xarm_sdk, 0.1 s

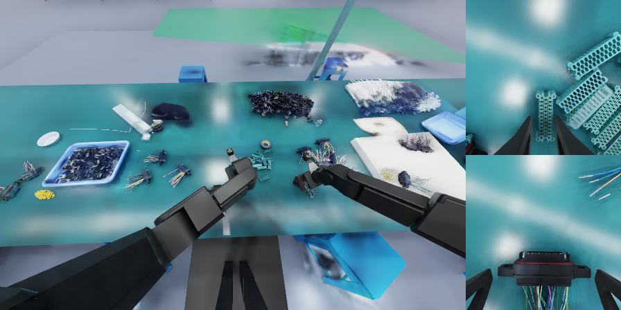R 430 -314 36, 24 11 -96, 39 -92 -1, 100. L 458 9 25, 21 9 -97, 40 -91 0, 22. Base. Camera 219 25 628, 50 0 -87, 0 -100 0
right.set_servo_cartesian([429.9, -314.5, 35.7, -179.4, -15.3, 22.5])
right.set_gripper_position(846)
left.set_servo_cartesian([457.6, 8.7, 25.2, -179.9, -13.1, 23.8])
left.set_gripper_position(191)
base.move(0.0, 0.0, 0.0)

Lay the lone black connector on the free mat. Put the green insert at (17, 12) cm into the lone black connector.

right.set_servo_cartesian([430.6, -317.4, 33.4, -179.6, -15.4, 22.5])
left.set_servo_cartesian([456.6, 8.5, 23.6, -179.6, -12.7, 23.4])
left.set_gripper_position(202)
